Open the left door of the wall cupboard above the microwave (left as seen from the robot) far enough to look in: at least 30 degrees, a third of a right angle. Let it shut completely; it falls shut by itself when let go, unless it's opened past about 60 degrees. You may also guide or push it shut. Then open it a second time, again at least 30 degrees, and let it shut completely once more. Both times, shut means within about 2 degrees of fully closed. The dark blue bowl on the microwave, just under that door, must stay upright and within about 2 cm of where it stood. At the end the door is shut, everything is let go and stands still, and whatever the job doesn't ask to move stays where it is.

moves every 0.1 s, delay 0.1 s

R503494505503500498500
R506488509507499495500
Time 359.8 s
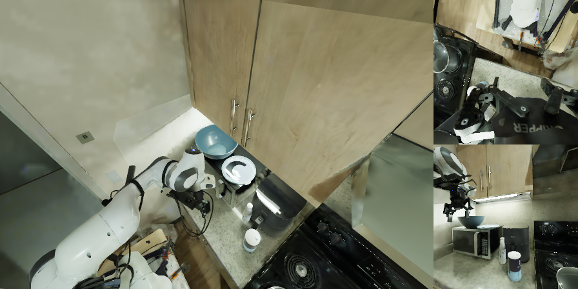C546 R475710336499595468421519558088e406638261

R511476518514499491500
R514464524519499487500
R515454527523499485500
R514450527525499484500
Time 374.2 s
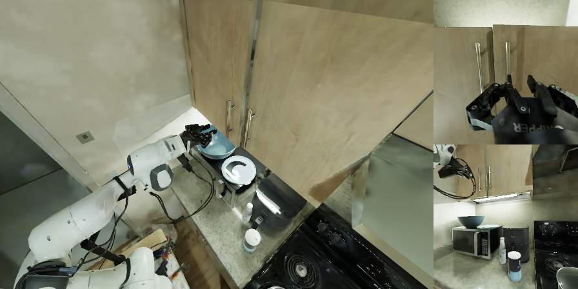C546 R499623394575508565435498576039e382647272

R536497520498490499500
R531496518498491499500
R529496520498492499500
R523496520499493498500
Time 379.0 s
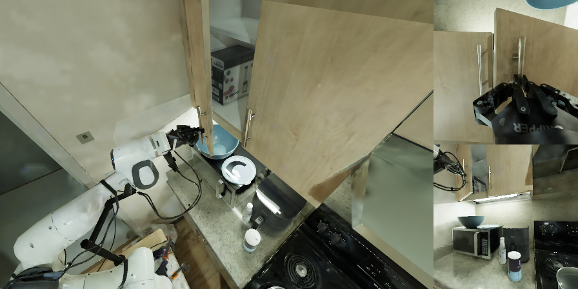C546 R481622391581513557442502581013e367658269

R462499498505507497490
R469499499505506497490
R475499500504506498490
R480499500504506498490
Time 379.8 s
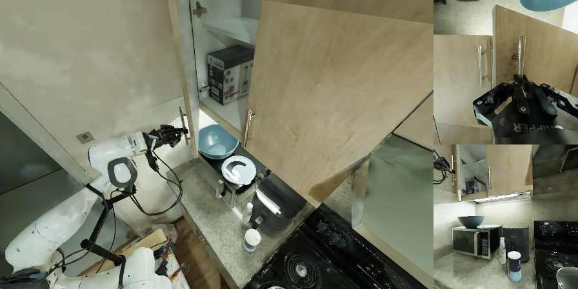C546 R466622390585512552448502585012e357668269

R490499500504505498490
R492499500504504498490
R494499500504504498490
R497499499504504498490
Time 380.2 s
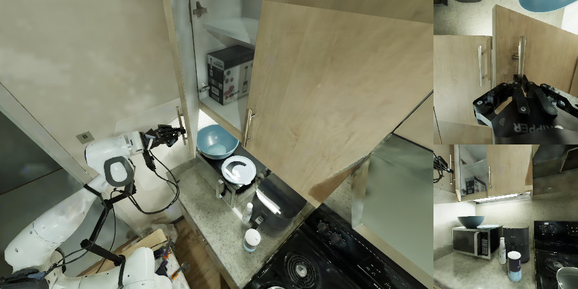C546 R464622391585511551448502586012e356670269

R499499499503503499490
R500499499503503499490
R501499499503503499490
R501499499503503499490
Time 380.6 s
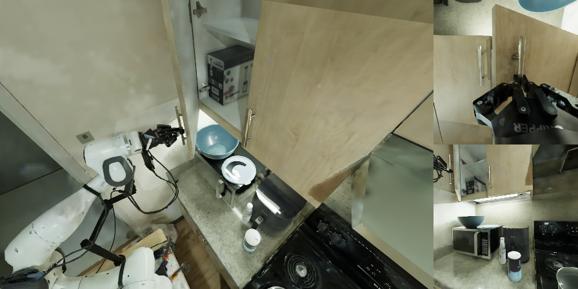C546 R463622391586511551449502586012e355671270

R501499499503503499490
R502499499502502499490
hold
hold
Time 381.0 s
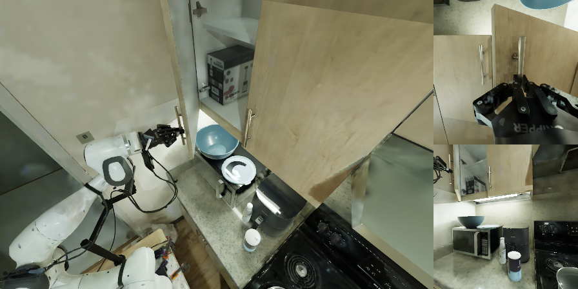C546 R463622391587509548451501587013e354673273

hold
hold
hold
R501500499500499501540
R500500499500499501540
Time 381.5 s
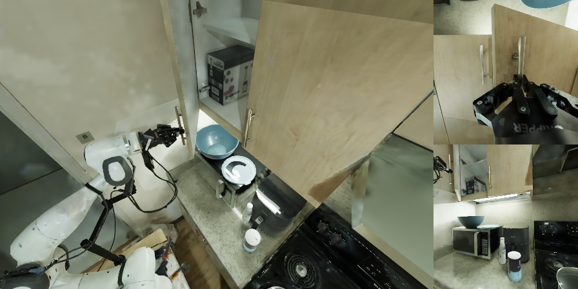C546 R463622391587508548452501587012e354674273

R495499496500499501540
R491501495499499500540
R488505495498499501540
R487507494498500501538
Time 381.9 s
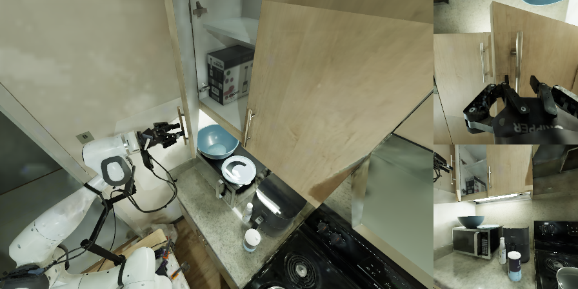C546 R462620390587507549451499587063e354674272

R487509492498500501524
R487509491497501501512
R488510490497501501500
R489510490497501501500
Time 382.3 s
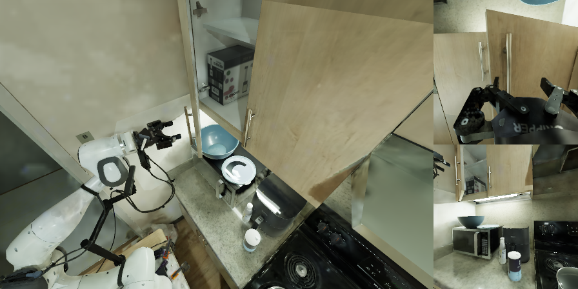C546 R459619389586507550450498587088e353674271

R491510491497501501500
R494511492497501501500
R497512494497501501500
R498512494497501501500
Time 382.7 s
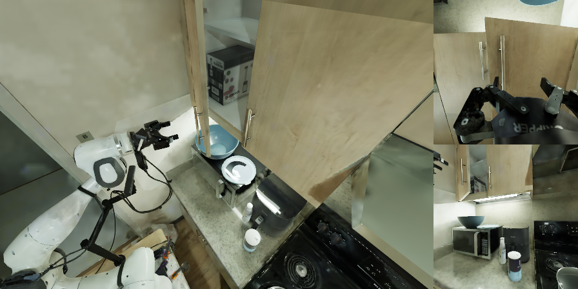C546 R457618388586507550450498587088e352675269

R499513495497501501500
R499513495497501501500
R499511495497501500500
R499509496
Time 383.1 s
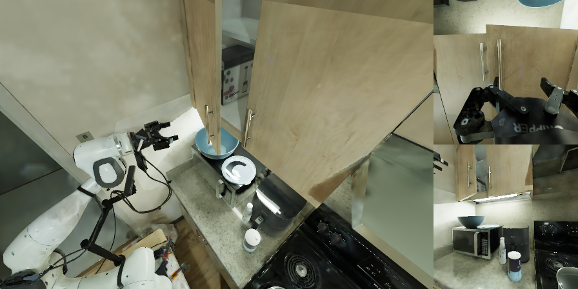C546 R457620387587509549451499587088e352676269

R499506497
R500504498
hold
hold
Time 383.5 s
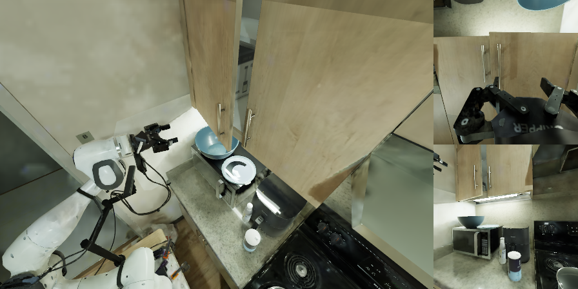C546 R457622386587509549451499587088e352677268

R501499502
R501498502
R501498502
R501498502
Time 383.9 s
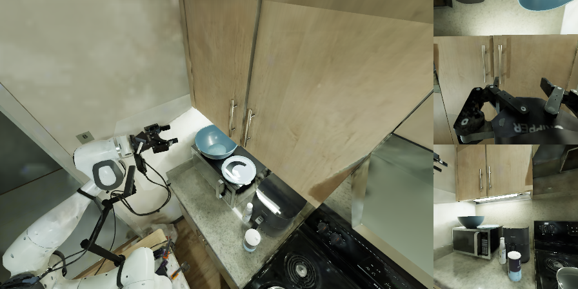C546 R457622386587509548451501587088e351677268

R501498502
R501498502
R501498502
R501498502
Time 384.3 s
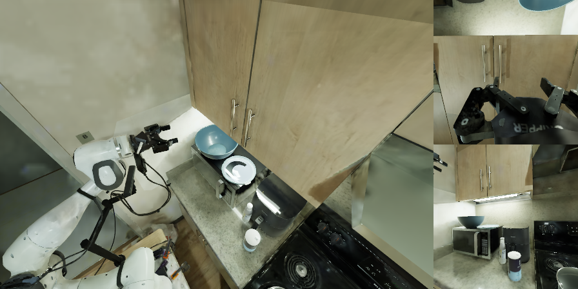C546 R457622386587509548451501587088e351677268

R501498502
R501498502
R501498502
R501498502
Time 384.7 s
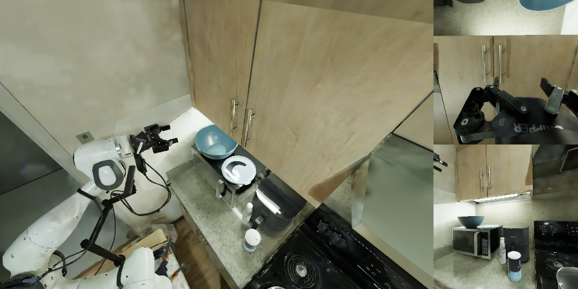C546 R457622386587508548451501587088e351677268

R501498502
R500499502
hold
hold
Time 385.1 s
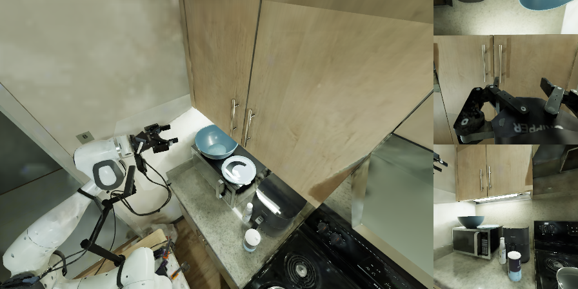C546 R457622386587508548451501587088e351677268

done
